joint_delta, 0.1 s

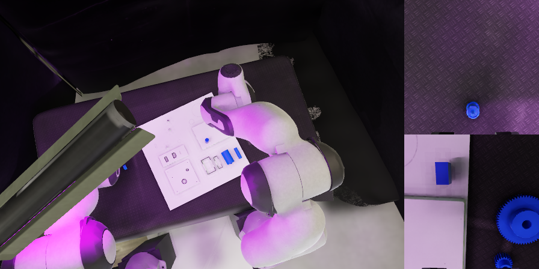R joints -2 18 -2 -132 -1 136 33, 476 -280 99, -24 0 -97, 17 -99 -4, 30. L joints 2 16 -7 -144 5 160 29, 461 210 74, -1 -1 -100, 13 -99 0, 27. Camera 194 -61 1257, 20 -7 -98, -32 -95 0

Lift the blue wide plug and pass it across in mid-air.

R534606496659473348552502 L500500500500500500500502
